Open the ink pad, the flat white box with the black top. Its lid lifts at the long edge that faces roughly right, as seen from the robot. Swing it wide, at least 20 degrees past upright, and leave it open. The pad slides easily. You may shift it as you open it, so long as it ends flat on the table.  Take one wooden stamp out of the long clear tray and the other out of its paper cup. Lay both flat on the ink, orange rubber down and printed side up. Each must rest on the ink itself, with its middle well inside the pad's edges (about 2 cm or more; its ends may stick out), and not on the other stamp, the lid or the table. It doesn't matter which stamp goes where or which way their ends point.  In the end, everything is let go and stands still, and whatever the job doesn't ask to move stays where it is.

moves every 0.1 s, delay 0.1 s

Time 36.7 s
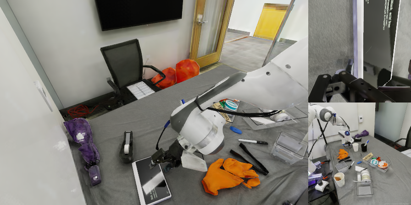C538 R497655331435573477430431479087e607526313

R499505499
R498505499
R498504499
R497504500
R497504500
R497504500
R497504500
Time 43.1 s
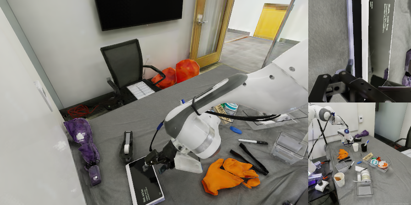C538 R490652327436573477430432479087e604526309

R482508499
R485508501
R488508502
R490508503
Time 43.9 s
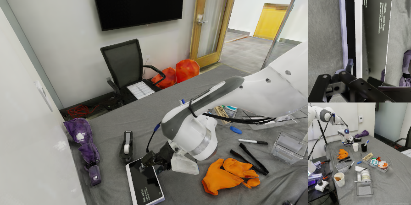C538 R487653326435572477431431479087e603528309

R496504500
hold
R500498500
R501497500
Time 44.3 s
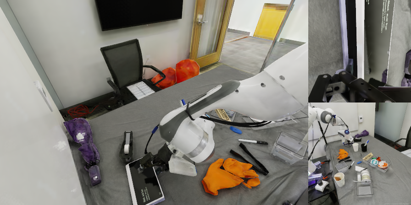C538 R485654326435572477431431479087e602531309

R502497500
R502498499
R502498499
R502498499
R502498499
R502498499
R502498499
R502498500
R502498500
R503498500
R503499500
R503499500
R503500500
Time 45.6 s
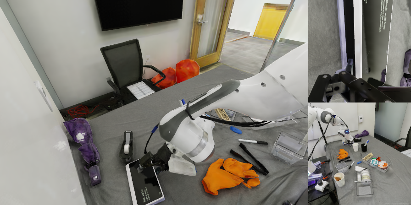C538 R485654326435572477431431479087e602530309

R502500500
hold
hold
hold
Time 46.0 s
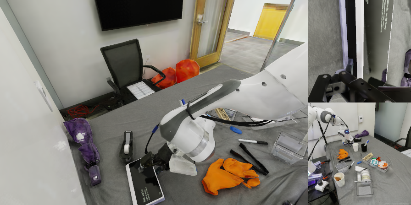C538 R486654326435573477431431479087e602530309

hold
R499497499500499501460
R499494499500499501460
R500492499500499501460
R500490499500499501460
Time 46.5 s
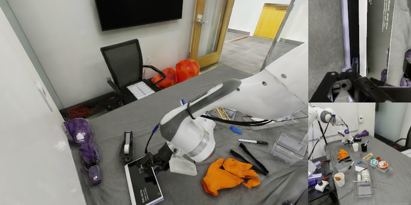C538 R486653326435572477431431478064e602529309

R499488498500499500460
R499488498500499500460
R499488497500499500460
R500489497499499500466
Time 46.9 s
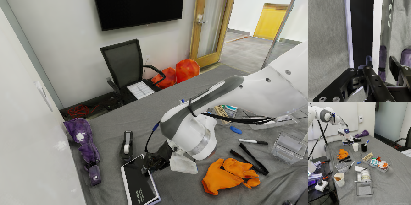C538 R486650327434572478431431477028e603528308

R500490497499499500476
R500490497499499500485
R501491497499499499485
R502492497499499499486
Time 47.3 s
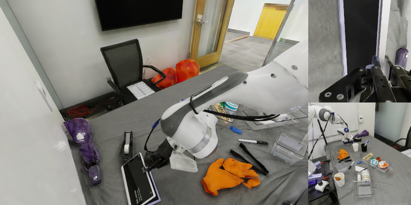C538 R485646326434572478433430476013e604525308

R503491497499499496490
R505489496500499493490
R507487495502499487490
R510486493504499481490
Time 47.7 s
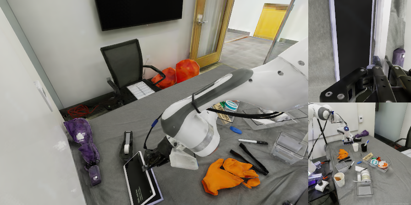C538 R486643326437574477430433474010e604522304

R510487490506499477490
R509487487507500475490
R508488486508500475490
R506489488508501475490
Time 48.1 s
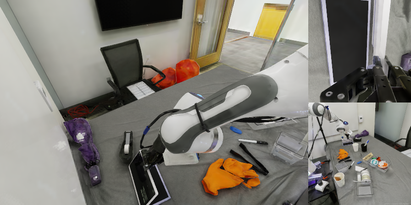C538 R488639324456588482418453467010e602518293

R504491490508501478490
R500493493507501480490
R496495495506500485490
R492497498505500489490
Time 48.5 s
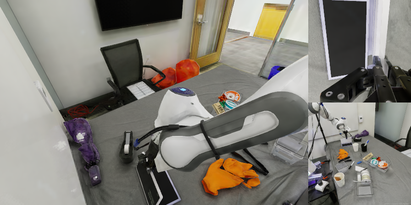C538 R492636320475596488411473464010e601516284

R490500500504500493490
R489503501503500496490
R488503500503500497490
R488503500502500498490
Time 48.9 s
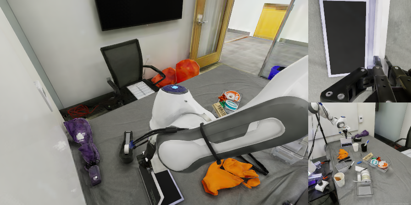C538 R492636321480597489410477464010e600517282

R488502499502500498490
R488501499
R489500499
R492499499
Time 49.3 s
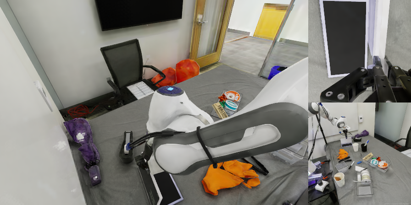C538 R490637320482598491409480464010e599519282

R496499500
hold
R501499501
R502499501
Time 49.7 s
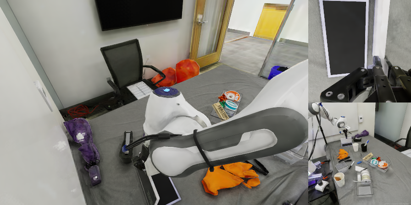C538 R489637320481598491409480463010e598520281

R502499501
R502499500
R502499500
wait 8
R501499499
R501499499
R501499499500500500540
R501499499500500500540
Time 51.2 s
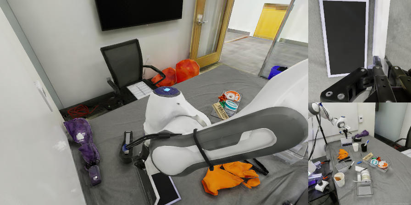C538 R489637321482598491409480464010e598520281

R501499499500500500539
R500499499500500500529
R500500499500500500520
R499501499500500500510
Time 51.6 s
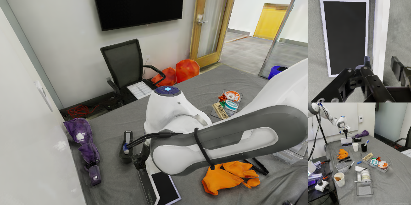C538 R489636321482598491409480464044e598520281

hold
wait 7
R491501498
R483502495
R473502492
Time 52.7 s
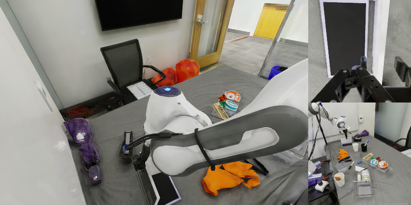C538 R489636320481598491409479463050e598520281

R465503490
R460507488
R458510488
R457514488
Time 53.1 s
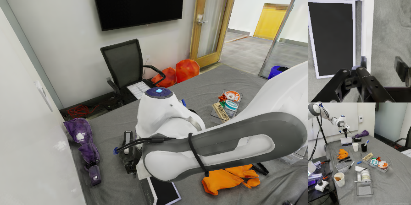C538 R481635316480598491409478464050e596525281

R457518488
R459522488
R462524489
R468523491
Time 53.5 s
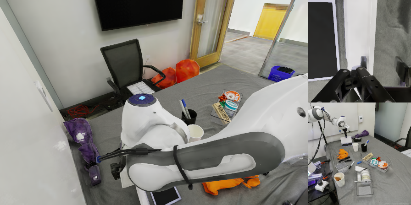C538 R472638313481598491409479464050e592534281

R474520494
R482514496
R488510497
R492506497
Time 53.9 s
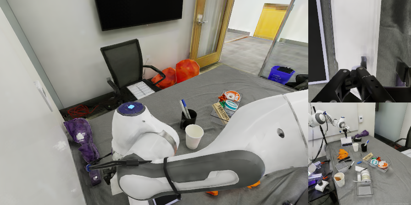C538 R466642312480598492409479464050e589544282

R495505496
R496504495
R497505495
R497504495
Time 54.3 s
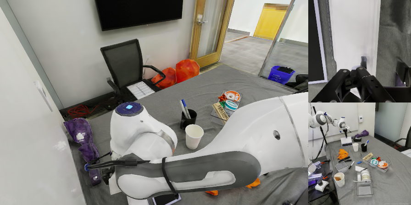C538 R465642312481598492409479464050e589546283

R497503497
R498501499
hold
hold
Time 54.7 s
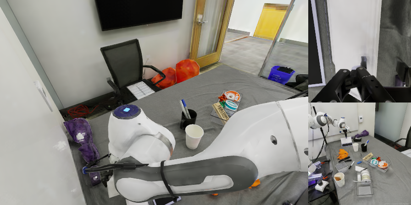C538 R464644310482598491409480464050e588549283

R501498501
hold
hold
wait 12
R500498499
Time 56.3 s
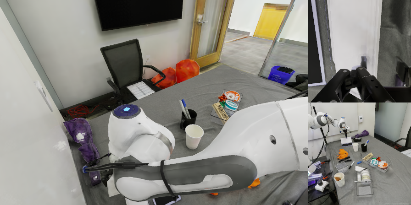C538 R464644311482598491409480464050e588549283

hold
hold
hold
hold
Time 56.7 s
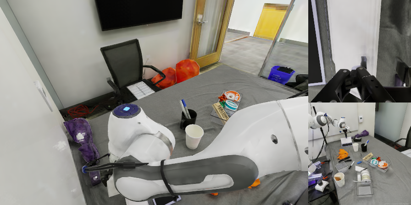C538 R464643311482598491409480464050e588549283

hold
R504491502500500500530
R508481503500500500530
R520460508500499500527
R530442513500499501517
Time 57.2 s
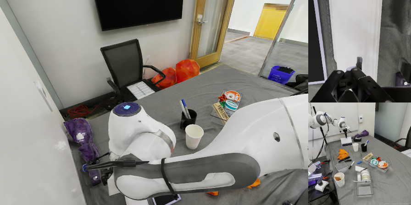C538 R466640312482598492409480464072e590543283

R546443526500498500508
R559451537500497500500
R570469546500496500500
R574484551500495500500
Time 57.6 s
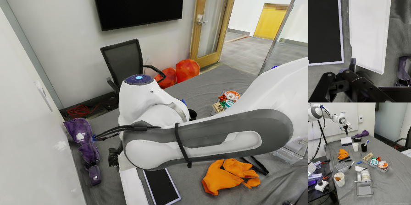C538 R478624323483598493409481463080e596526284

R573492553500495500500
R570494554501495501500
R567492554501495502500
R564489554501495502500
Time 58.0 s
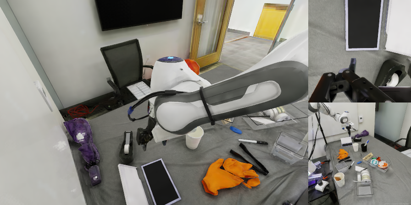C538 R501623341486599493410484460080e605513288

R562487554501495502500
R559486556502495503500
R558486558502495503500
R557487559503495503500
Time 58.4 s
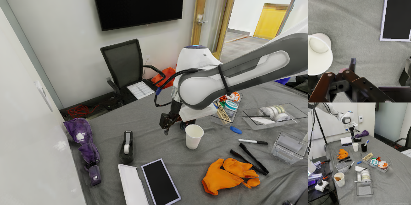C538 R522621359487599492411485458080e613505293

R556487560503495503500
R556487561503494502500
R555486562504494502500
R555486563503494502500
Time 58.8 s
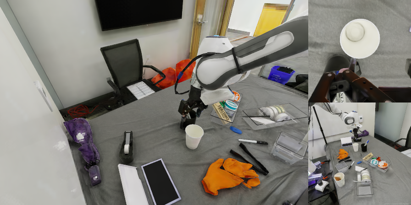C538 R541619376487599493412485455080e619501299

R555486563503494501500
R556486564503494501500
R556491565503495500500
R555495565503495500500
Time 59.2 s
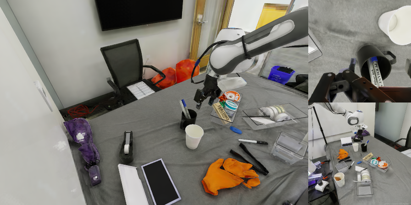C538 R561617394488599494414486452080e625500305

R552505565503495500500
R549513566503495500500
R541519564503495500500
R534524562502495500500
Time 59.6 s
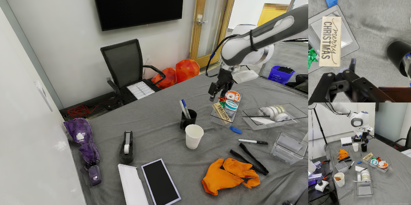C538 R581619409489599494415487449080e629502312

R523523555502496501500
R515520550502496502500
R506515541502497502500
R499510535502497502500
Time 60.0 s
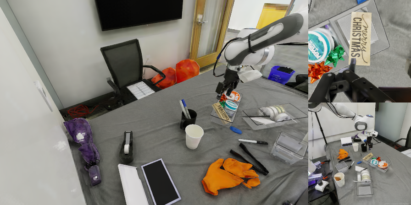C538 R592625419490599494416489448080e629506318

R492505527502497502500
R488502523502497503500
R486501519501498503500
R487501518501498503500
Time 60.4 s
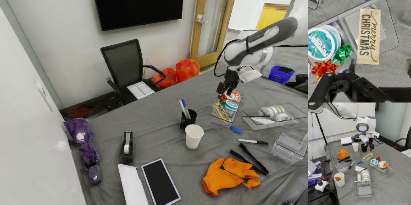C538 R593626421491599495416489447080e629508321

R488501518501498503500
R489501519502499503500
R490500518502499503500
R491498516502499502500
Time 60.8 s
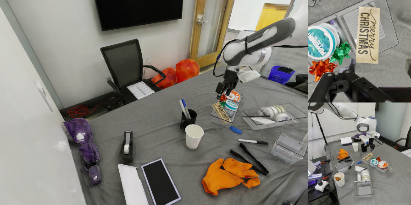C538 R592628423489599494416488447080e628510322

R492495512
R493494507
R496494502
R499496499
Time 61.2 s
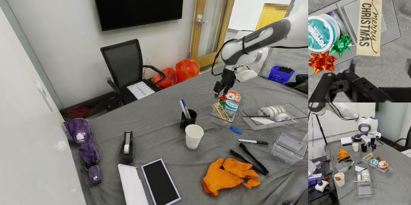C538 R590627426488599496417488446080e628512324

R501498498
R502499497
R502500497
R502499497
R502499497
R502499497
R502499498
R502499498
R501499498
R501499498
R501498498
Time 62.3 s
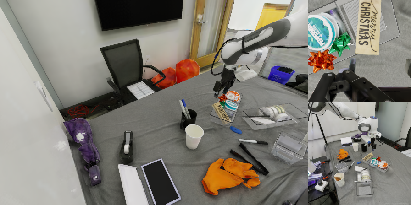C538 R590627426488599495417487446080e628512324

R501498499
hold
hold
hold
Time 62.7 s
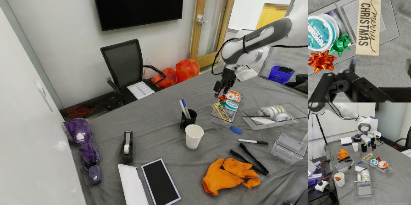C538 R590626426488599495417487446080e628511324

hold
hold
hold
R500511502500501499489
R501521504499502499489
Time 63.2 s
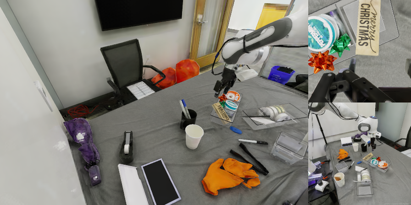C538 R590627426488599495417487446077e628512324

R502538507499503499491
R502552511499504500500
R500556512499504500500
R497554513
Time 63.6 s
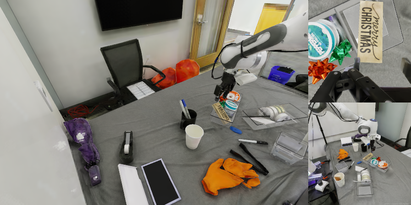C538 R592636424489599493415487449068e627515326

R494541514
R492530514
R492518514
R493511513
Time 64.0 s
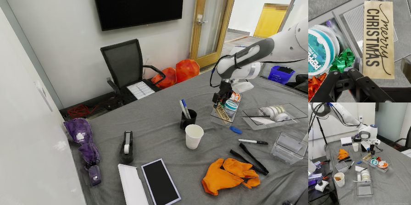C538 R592646425490599493415488449068e625520328

R494507512
R494507512
R494507511
R495508511
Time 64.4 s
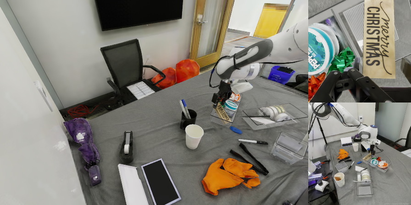C538 R592646425490599493415487450068e625521329

R496508509
R498507507
R498504504
R498501502
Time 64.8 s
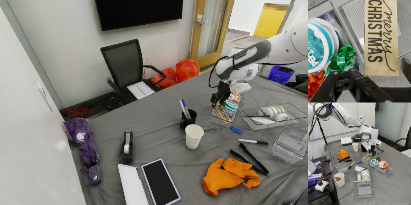C538 R591648428488599493415486450068e625523331

hold
R499498499
R501498498
R501499497
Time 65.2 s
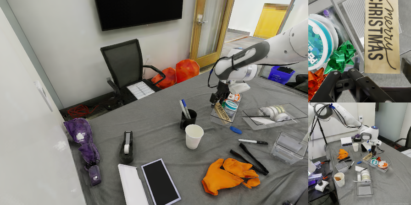C538 R590648428488599494415486450068e625524331

R501499497
R501499497
R501499497
R501499497
R501499497
R501499497
R501499497
R501499497
R501498498
R501498498
R500497499
R500498499
R500498499
hold
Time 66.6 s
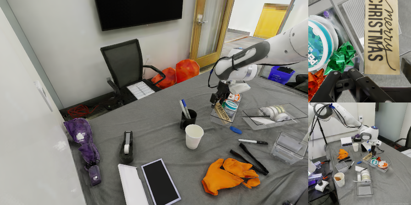C538 R590648428488599494415486450068e625524331

hold
hold
hold
hold
R501500501500500500460
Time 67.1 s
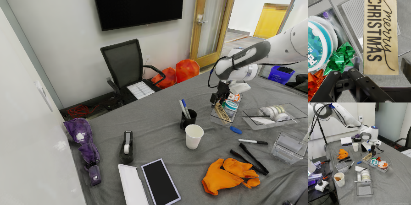C538 R590648427488599493415486450069e625523331

R501500501500500500460
R501500500500500500460
R500500500500500500460
R500500500500500500460
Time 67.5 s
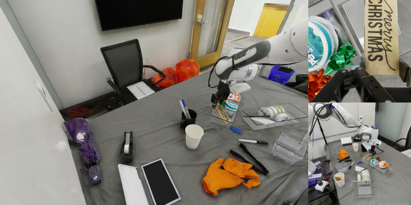C538 R591648428488599493415486450052e625523331

R500500500500500500460
R500500500500500500460
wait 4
R500491501
R499483502
R500465501492501493490
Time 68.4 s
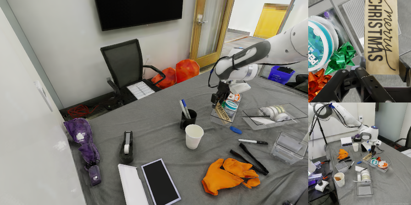C538 R591647428488599494415487449052e625523331

R500449498485502486490
R499440500479503480490
R499452504484504481490
R498465510486504481490
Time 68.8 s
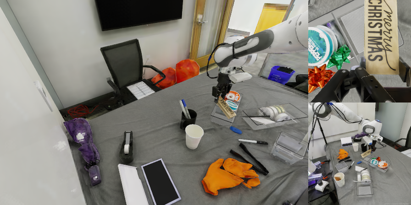C538 R590632424497598479414487451052e625524331

R502480511488504482490
R489488495487513482490
R475491480487521482490
R460499467491527487490
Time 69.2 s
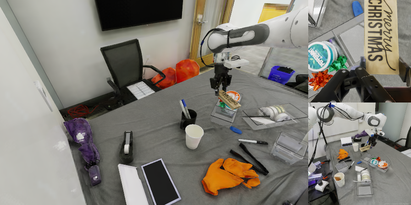C538 R587620419510591461408494461052e625533336

R463504473496523491490
R458509463499526495490
R453509451499531496490
R446509439499536498490
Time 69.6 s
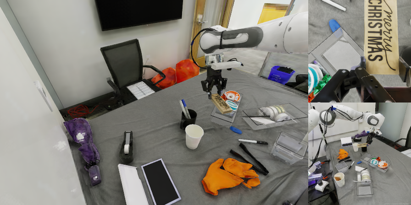C538 R573621410506590456401498484052e621534333

R444505430499539498490
R445503425499540498490
R447503423499541498490
R450503423499541498490
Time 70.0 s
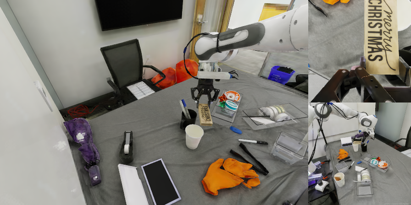C538 R553624391490590457402498520052e616522321

R451504424499541498490
R452504426499541498490
R451503428499541498490
R450503429499540498490
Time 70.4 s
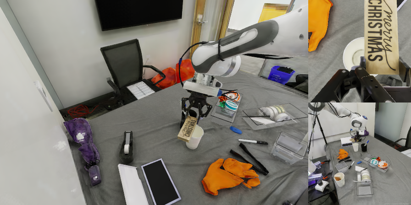C538 R535626369475590464417499555052e614511306

R448502431499540499490
R446502432499540499490
R450515439499537500490
R454528446499534500490
